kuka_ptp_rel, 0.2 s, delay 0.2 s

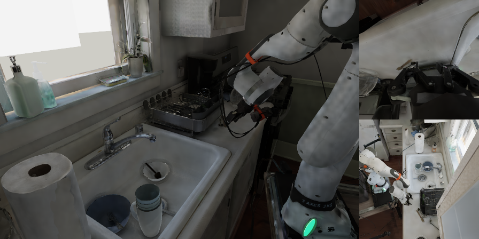R joints -38 -9 -12 -156 68 173 -79, 280 -393 85, 43 -29 -85, 59 81 3, 57. Camera 292 621 582, 22 -87 -44, -97 -25 0

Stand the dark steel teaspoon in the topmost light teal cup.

PTP_REL {A1 -0.03, A2 2.89, A3 -0.43, A4 2.66, A5 7.54, A6 -0.74, A7 -6.99}
